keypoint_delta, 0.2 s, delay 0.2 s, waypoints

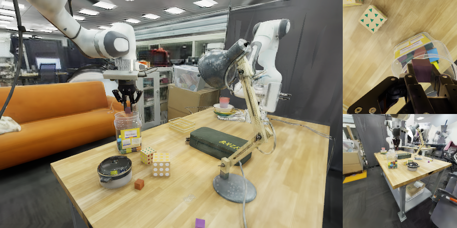R -194 207 750, -1 100 3, -99 -2 10, 25. Camera 440, 0 29 96, 100 -1 0

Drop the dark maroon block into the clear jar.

R470546542476500493528502492
